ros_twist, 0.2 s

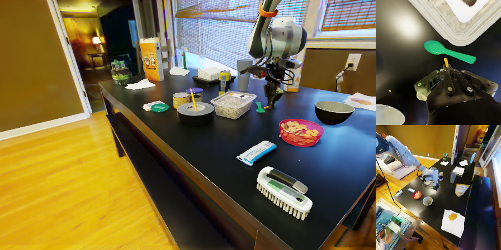R 551 -253 14, 0 0 -100, 83 -56 0, 10. Camera 154 506 322, 73 -53 -44, -61 -79 -6

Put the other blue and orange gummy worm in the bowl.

twist: {linear: {x: 0.001, y: 0.000, z: 0.005}, angular: {x: 0.00, y: -0.02, z: 0.00}}
gripper: {position: 0.000}
